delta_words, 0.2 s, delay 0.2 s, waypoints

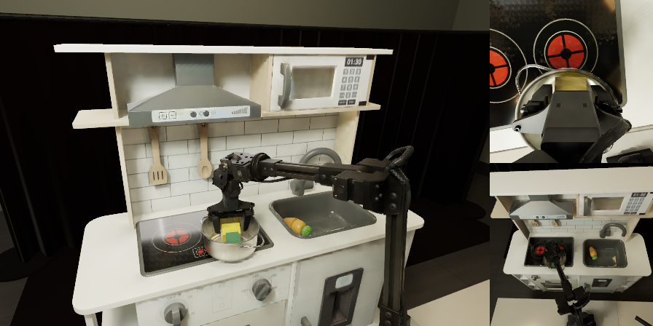R -22 374 558, -1 98 17, 98 -2 19, 47. Camera 416, 1 38 93, 100 -2 0

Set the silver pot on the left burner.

R right 23 up 53 near 7 ccw 4 tipleft 1
